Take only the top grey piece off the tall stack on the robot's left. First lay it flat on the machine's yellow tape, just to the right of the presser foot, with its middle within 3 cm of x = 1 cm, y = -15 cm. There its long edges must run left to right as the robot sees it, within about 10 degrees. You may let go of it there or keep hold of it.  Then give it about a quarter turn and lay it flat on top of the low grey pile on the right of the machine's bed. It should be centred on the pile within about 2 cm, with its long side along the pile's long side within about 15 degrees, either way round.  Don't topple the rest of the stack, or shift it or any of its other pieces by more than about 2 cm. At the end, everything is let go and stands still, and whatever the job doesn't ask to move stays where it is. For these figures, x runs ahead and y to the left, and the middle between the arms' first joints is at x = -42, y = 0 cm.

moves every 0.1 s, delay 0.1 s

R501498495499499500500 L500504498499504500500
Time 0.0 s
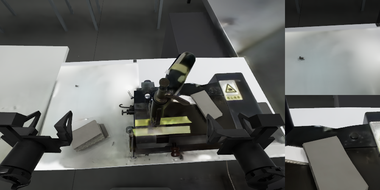C561 R559591284498538593600499502088e554578125 L439589286502535594600500498089e442579126

R501493491499498500500 L499505496499508500500
R501492483498495501500 L497512492497513501500
R504489478498494501500 L495517489496517503500
R507489476497495500500 L496519489495519503500
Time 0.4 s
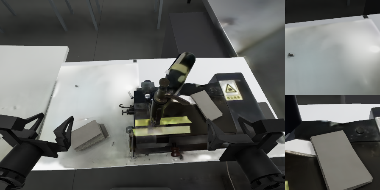C561 R558590280493540591600502507088e556576122 L439593283516538591599499483089e433577125

R504489476496494500500 L496519490495518503500
R502489476497494500500 L497519492496518504500
R504488476497494500500 L497519493497519504500
R503491479497495500500 L496520494497519504500
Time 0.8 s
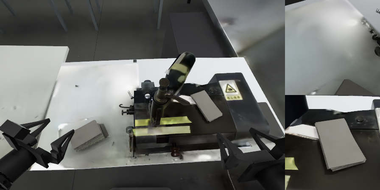C561 R560587270486544589599503514088e563571114 L438602279538545581590501457089e414574126

R502491484498496500500 L497520494496518504500
R500494492 L498518497497518504500
R499495498 L498515499498518504500
R499496500 L497509501499511503500
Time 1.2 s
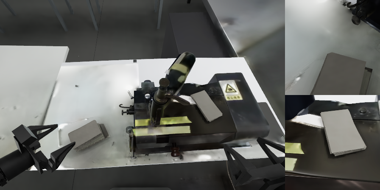C561 R561585264482547587598504518088e566567109 L438611275556552565576501434089e397569132

R499495501 L497506502500509502500
R499495501 L501508500500509502500
R500497501 L502508500500510502500
R500498501 L498505503500507502500
